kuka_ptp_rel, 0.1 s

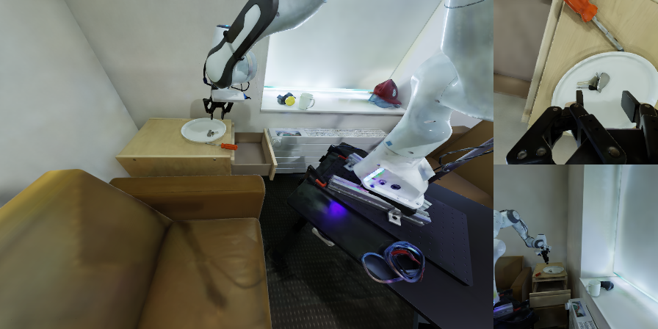R joints 45 43 -26 -98 28 150 23, 679 271 331, 23 7 -97, 32 94 14, 49. Camera 105 628 682, 48 -50 -72, -69 -73 5

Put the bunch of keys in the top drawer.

PTP_REL {A1 -0.25, A2 1.95, A3 -0.34, A4 3.64, A5 -0.79, A6 -2.45, A7 1.17}
GRIP(43.6)
